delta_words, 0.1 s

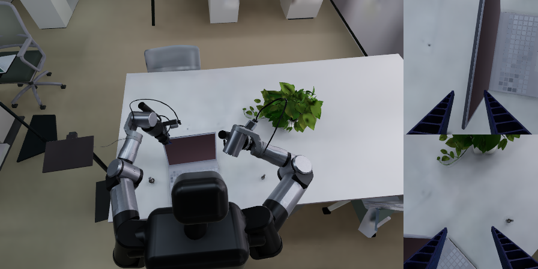R 197 1028 595, 32 80 51, 79 7 -61, 72. L -209 1103 661, 36 92 17, 29 6 -95, 50. Camera 1334, -2 85 53, 100 3 0

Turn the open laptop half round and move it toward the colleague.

R left 31 away 11 cw 5 open 1 L right 1 down 18 near 3 tipnear 1 close 43
